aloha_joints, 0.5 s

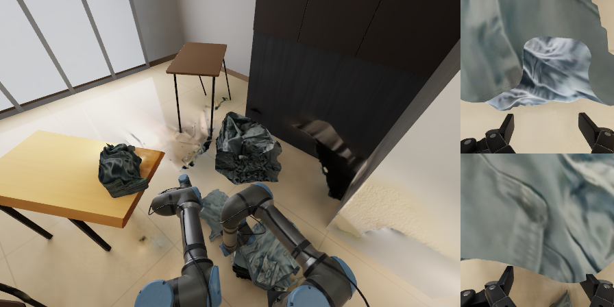R joints -55 -185 -87 16 95 4, 532 9 64, 17 21 -96, 54 -84 -9, 87. L joints -72 -193 -37 -49 83 145, 735 295 51, -14 -18 -97, -80 59 0, 88. Camera -93 23 1515, 70 0 -72, 3 -100 3
[-1.253, -3.375, -0.641, -0.857, 1.441, 2.530, 1.00, -0.956, -3.227, -1.522, 0.281, 1.656, 0.062, 1.00]

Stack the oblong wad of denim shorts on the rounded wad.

[-1.250, -3.419, -0.571, -0.906, 1.422, 2.537, 1.00, -0.957, -3.256, -1.480, 0.265, 1.656, 0.062, 1.00]
